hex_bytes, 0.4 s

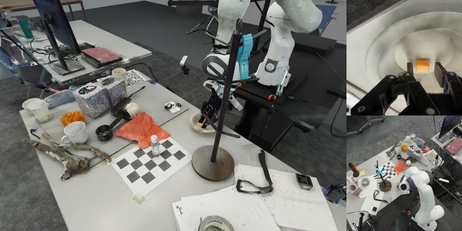R 144 635 710, -39 91 -11, 23 -2 -97, 37. Camera 657, 0 64 77, 100 0 0

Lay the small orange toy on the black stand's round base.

7FA7FD7FF7F87FF7F8FFF
